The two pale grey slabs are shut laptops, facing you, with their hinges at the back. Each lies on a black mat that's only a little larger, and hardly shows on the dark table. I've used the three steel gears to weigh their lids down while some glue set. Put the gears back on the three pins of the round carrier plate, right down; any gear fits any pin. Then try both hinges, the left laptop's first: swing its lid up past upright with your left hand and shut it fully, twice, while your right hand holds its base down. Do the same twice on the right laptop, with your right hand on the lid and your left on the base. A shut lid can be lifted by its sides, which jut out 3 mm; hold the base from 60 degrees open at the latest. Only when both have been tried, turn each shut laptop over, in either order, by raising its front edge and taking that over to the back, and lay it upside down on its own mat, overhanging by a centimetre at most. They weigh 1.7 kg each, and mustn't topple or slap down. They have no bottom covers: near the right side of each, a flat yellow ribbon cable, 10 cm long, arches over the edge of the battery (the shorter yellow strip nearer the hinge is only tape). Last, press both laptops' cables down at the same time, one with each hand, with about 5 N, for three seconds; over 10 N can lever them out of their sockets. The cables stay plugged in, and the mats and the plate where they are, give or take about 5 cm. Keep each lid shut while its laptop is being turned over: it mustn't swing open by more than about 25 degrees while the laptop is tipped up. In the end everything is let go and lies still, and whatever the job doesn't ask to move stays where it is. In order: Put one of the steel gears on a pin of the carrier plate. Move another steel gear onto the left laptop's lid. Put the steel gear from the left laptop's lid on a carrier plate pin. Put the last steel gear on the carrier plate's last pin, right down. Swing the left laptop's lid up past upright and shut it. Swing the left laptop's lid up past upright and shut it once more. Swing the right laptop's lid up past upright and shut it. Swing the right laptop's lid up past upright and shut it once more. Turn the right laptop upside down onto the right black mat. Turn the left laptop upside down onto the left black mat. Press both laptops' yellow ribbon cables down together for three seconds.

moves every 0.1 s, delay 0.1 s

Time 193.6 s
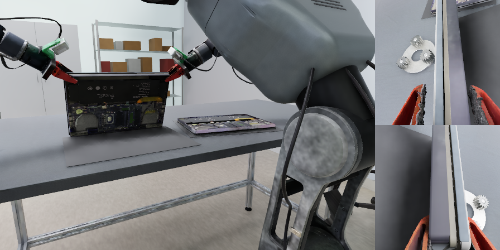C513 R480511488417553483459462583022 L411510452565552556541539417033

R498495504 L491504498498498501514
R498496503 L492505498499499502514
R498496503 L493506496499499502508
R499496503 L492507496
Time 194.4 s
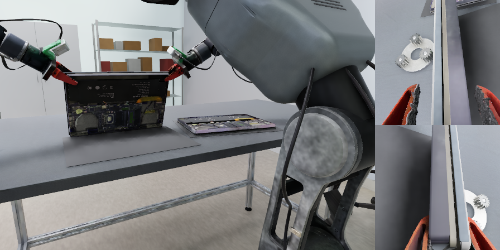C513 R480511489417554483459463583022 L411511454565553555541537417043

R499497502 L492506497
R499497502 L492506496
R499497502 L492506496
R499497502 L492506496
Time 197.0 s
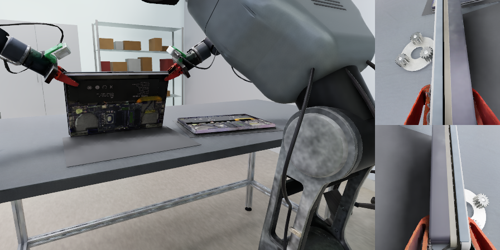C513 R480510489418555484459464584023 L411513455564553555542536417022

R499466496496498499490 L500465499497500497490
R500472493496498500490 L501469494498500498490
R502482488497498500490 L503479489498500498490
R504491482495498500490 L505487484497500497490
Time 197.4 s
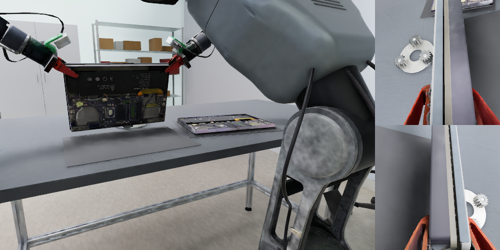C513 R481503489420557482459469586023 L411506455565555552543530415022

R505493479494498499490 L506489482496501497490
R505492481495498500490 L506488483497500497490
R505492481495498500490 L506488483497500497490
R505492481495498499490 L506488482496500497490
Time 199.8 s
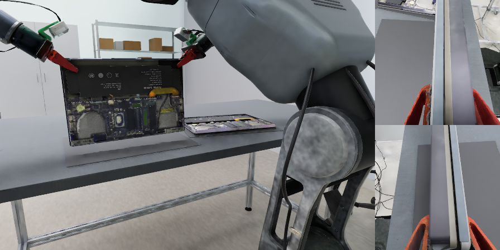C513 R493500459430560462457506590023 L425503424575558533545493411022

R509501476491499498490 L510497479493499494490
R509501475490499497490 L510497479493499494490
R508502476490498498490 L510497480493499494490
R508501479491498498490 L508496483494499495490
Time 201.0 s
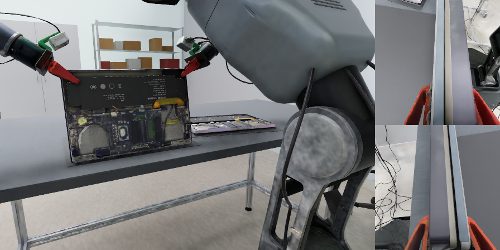C513 R496507452432559456457517589023 L428511416577557529546482413022

R509509497492498498508 L497506498495500496507
R513510498491498496500 L494506500495501497500
R512513493489498495511 L498507505496502496511
R507516492488498494512 L500509508496502496512
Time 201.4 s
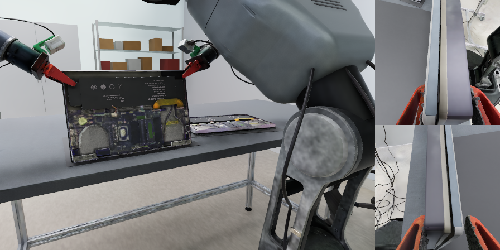C513 R497509457431557456457516589033 L426513416579555527546476414032

R504517489488498494507 L502510510495501496507
R503516488487498494500 L503510509495502496500
R502516487487497495500 L504510507495503495500
R502516488487498495500 L504510507495503495500
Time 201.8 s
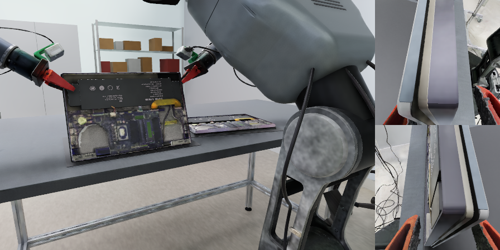C513 R496514461433557453457523588042 L423517420580555525546471416042

R504511485488498495500 L506506504495503496500
R503510485489497496519 L505506504496503496518
R501510487490496497519 L505507503497505496518
R501512489490497496510 L503508506497505496510
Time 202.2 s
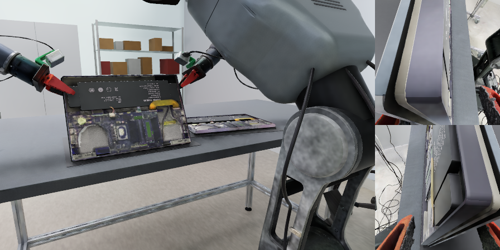C513 R494518464435556449457527586055 L421521423581554523546466418055

R501511489490497496500 L504508506497505496500
R500511488489497497500 L505507504497505496500
R499511487489497497500 L505507504497506495500
R499511487489497496500 L505507503497506495500
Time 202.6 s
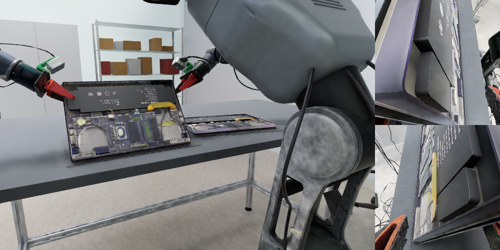C513 R493522468436556447456529585060 L418525428581554522545465418061

R501508484490497497500 L507504500497506495500
R500508482490497497521 L508504499497506496519
R500509481490497497521 L509505500497506496519
R498512483490497497511 L507507504497506497510
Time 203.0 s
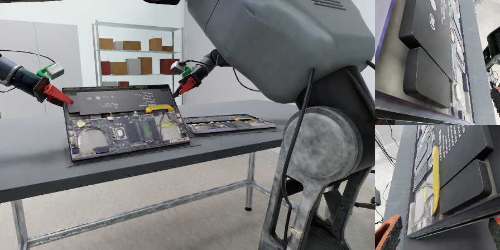C513 R492526472438557446456532584074 L416529430582555518543462418074

R499512482490496497500 L508505505498506496500
R498513483490497497500 L510498513500505494500
R498513484490497497500 L511497519502505494500
R498513483490497497500 L511498518501506495500
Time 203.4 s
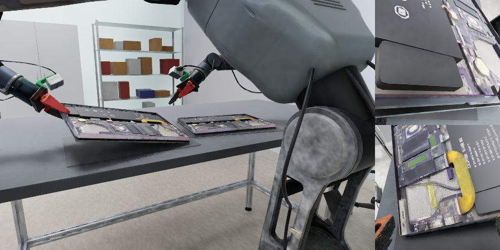C513 R490530475441557443454534582080 L413536428581558511542457420081

R499510481491498497500 L512496519503505495500
R500511480491497497514 L514494518503505494513
R500513480492496497514 L514496516503505493513
R499516481492497497508 L513499517503505494507
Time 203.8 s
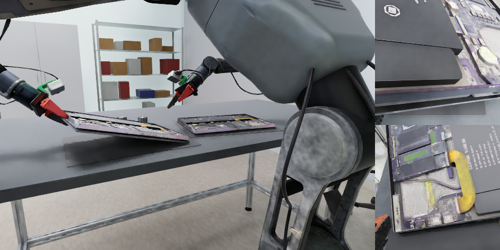C513 R490534478443558442452535581089 L412541430580560507540457419090

R499515480492496497500 L512500517503505494500
R499516480492496497500 L513499516503506494500
R498515480492497498500 L513499517503506494500
R498515479491497498500 L513499517503506494500
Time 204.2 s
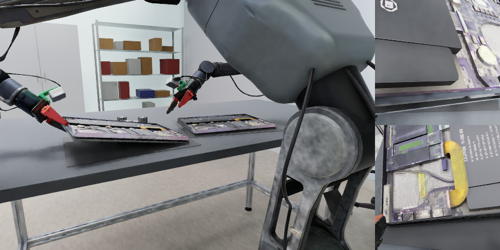C513 R489539480446560440450535580093 L410546432579561504538456419094

R499513478491497497500 L514497517503505494500
R499513478492497497500 L514497517503505494500
R499513478492497498500 L513497516504505493500
R499515478492497498500 L513499517504505493500
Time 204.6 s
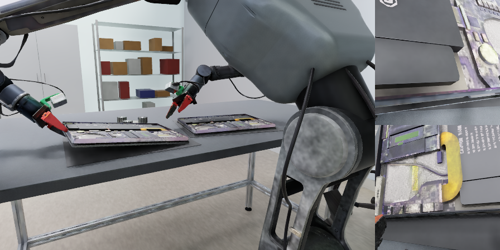C513 R488544482449561439448535578093 L409551433578562501536456418094

R499516479492497498500 L513499517503505494500
R499516478492498498500 L512499517503505494500
R498514477491498498500 L512497517503505494500
R500514477492497497500 L511498516503505496500
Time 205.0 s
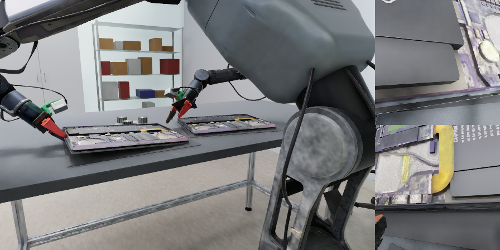C513 R488550484452562438447535577093 L408555434579562498533456417094

R501514478493496496500 L509501516502505499500
R501510477493497497500 L509501516502505499500
R502505476494497495500 L507502514502505502500
R504503477495495494500 L505502513501506504500
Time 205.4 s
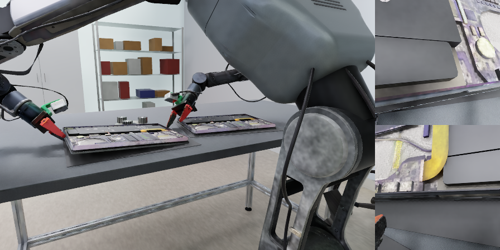C513 R490554486457565437446537576093 L408555434579561494528454416093

R503502478497495496500 L503502512502505505500
R501501480498497497500 L501503512503504505500
R503501480497497497500 L499504511504504506500
R503500479497495498500 L497504511504504506500
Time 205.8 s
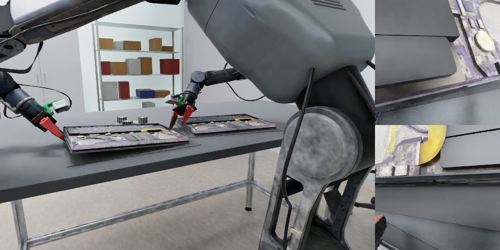C513 R492556488464571440445536576093 L407556434575565488525455414093

R502500478497496499500 L495504511504502506500
R501500477496497499500 L495504511505501506500
R503500475494498500500 L494504510505500505500
R504500476493499500500 L493504509504499504500
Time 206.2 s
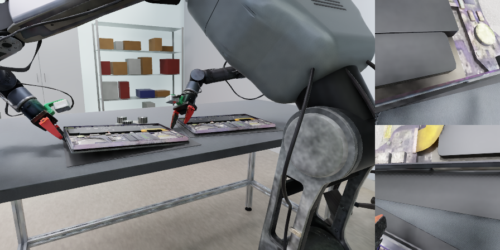C513 R493556490467575443443532575093 L406556434572568486523458412093

R506500476493499500500 L491503508504499503500
R507501478494500500500 L489503507504498503500
R508500479494500501500 L488503506504498504500
R509500479493499501500 L486502504504498504500
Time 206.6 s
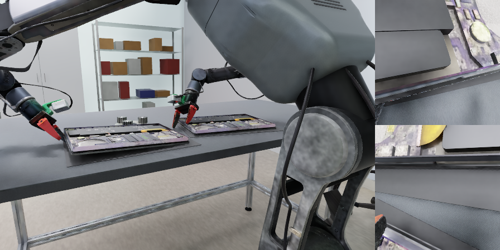C513 R496556490467576444442531576093 L405556434572569487522460411093

R511500480493500501500 L483501501504498504500
R512499480494500501500 L482499498503498504500
R508488479495497503500 L489482500504502504500
R503477477496495504500 L500463503506506502500
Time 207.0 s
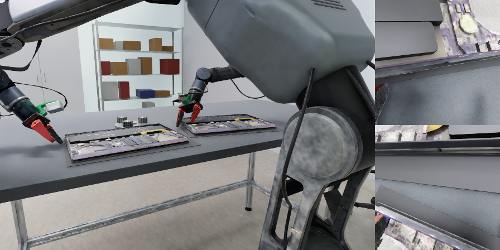C513 R500555492466576445441529576093 L400556432568572489524464410093

R505469480498496504500 L515453511507510502500
R511468483499497502500 L523453513506512503500
R516469488500499501500 L527453513507513504500
R517470489501499500500 L527453513507513504500
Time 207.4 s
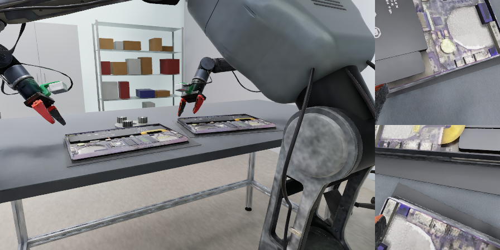C513 R502544493464578449437521575093 L404541435563576486514471405093

R518470488502499501500 L526453513508513506500
R518470488502499501500 L526454513509513507500
R519470488502499501460 L528453512510513508460
R518471489502499501460 L528453511510513509460
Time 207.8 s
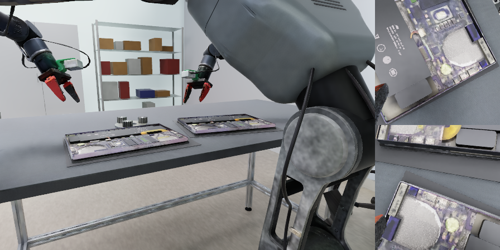C513 R508531496463583458438511578087 L413524440553584485501481402086

R512483486498499501460 L519470507507509505460
R506495482495499500460 L509488503503504501460
R503503478493498499460 L504498500500501500460
R502505475492498498468 L504498500500501499468
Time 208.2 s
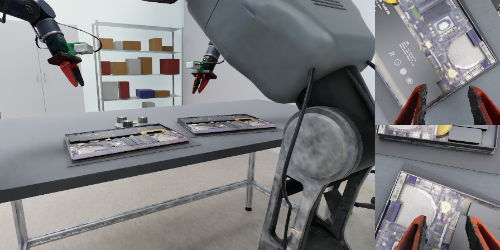C513 R512524499460585465439504579024 L418515442545588487493489401024

R502505475492498498485 L505498500500501499485
R502505476492498499500 L505498501
R501504481494498499500 L504498501
R500503488497499499500 L503499500
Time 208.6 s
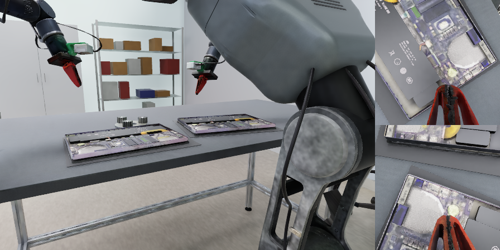C513 R512525496462584461438508578000 L418515442545588487493488401000

R500501493 L502499500
R500501497
hold
hold
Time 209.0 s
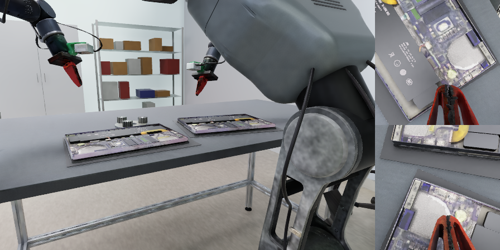C513 R512526494462583459437510577000 L418514442546588486493488401000

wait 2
R501501502500501500500
R505504505500504498500
R512510510500509495500
R519515516500514493500
R526519521501518491500
R532522524501522490500
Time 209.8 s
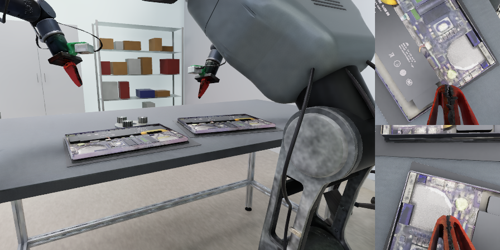C513 R516529497462585464450514585000 L418514442546588486493488401000

R537524525501524489500
R543525527501526488500
R546525528502528488500
R549524527503530488500
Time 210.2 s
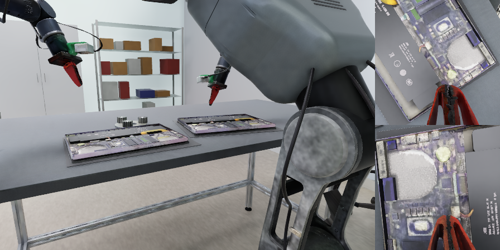C513 R529538507466591478485517597000 L418514442546588486493488401000

R551523525503530489500
R552520524503530490500
R552518522504529491500
R550515520505527492500
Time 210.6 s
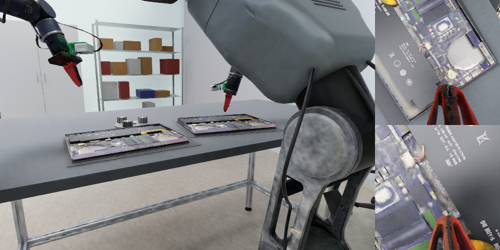C513 R546546518473596496529512595000 L418514442546588486493488401000

R547512516504524493500
R542509513504521494500
R536506511503518495500
R528504507503513496500
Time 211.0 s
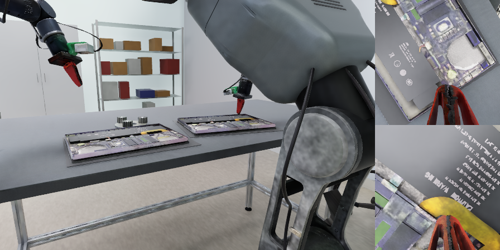C513 R561550524482598509558503581000 L418514442546588486493488401000

R518502505502508497500
R509501501501503499500
R504500500
R503500500
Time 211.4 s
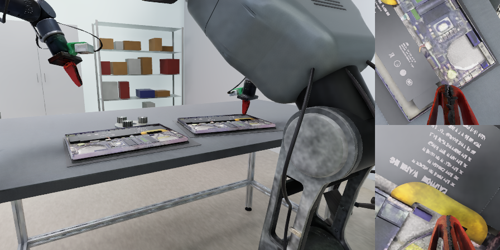C513 R567551526486598513566500575000 L418514442546588486493488401000

hold
hold
hold
hold
hold
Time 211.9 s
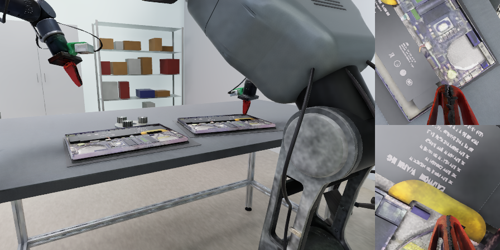C513 R568551526486598513566499575000 L418514442546588486493488401000

hold
L500501500
L501503500499499501500
L501505500498498502500
L502507501497497504500
L503510502495496505500
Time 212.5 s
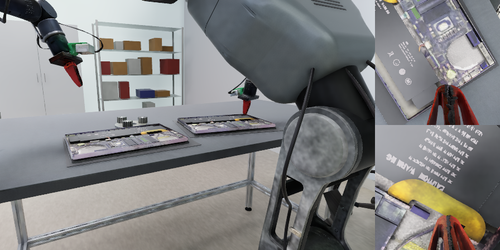C513 R568551526486598513566499575000 L418515442544588486496486401000

L504513502494496505500
L505515503494495506500
L506516502494494507500
L507517503494493508500
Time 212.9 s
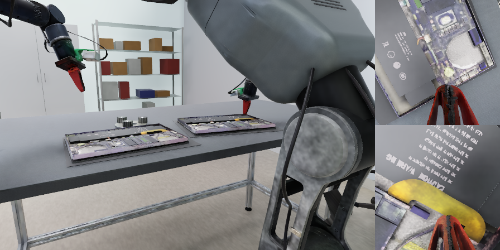C513 R568551526486598513566499575000 L419519443538591482506478403000

L507518504494493509500
L508519505494492510500
L509519506495491510500
L511520506495491510500
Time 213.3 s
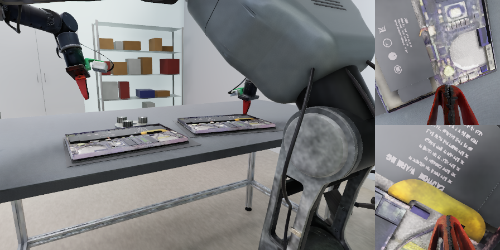C513 R568551526486598513566499575000 L422526445528594479523472407000

L512520506496490511500
L514521508497490511500
L515520508498489510500
L516520509499488510500
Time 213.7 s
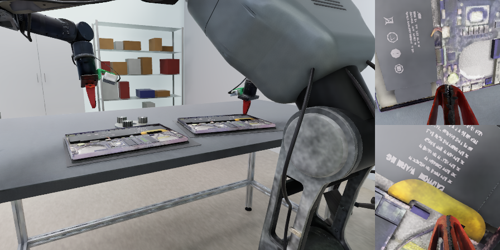C513 R568551526486598513566499575000 L425533448517596478543472414000

L517520509501488510500
L519519510502488510500
L521518510503488509500
L523517511504488507500
